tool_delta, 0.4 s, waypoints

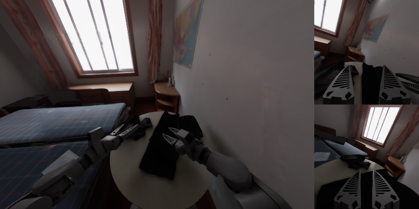R 54 444 368, -51 36 78, 73 -30 61, 44. L -179 407 390, 46 14 87, 84 -37 -39, 119. Base. Camera 668, -1 54 84, 100 2 0

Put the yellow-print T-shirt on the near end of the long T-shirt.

R500500500500500500516 L500500500500500500500 B500500500
